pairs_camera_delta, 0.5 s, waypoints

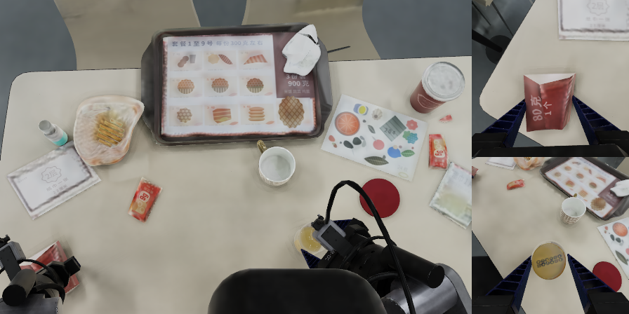R 161 163 1012, -50 -22 84, 64 -75 18, 71. L -403 252 1082, -22 -9 97, 83 -55 14, 91. Camera 1134, 0 -25 -97

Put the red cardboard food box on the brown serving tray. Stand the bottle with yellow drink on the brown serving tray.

R: position x=-1 y=+0 z=+1 rotation rx=+0.2 ry=+0.3 rz=+0.1 grip=-27 | L: position x=+0 y=-1 z=+0 rotation rx=-0.3 ry=-0.5 rz=+0.5 grip=-16
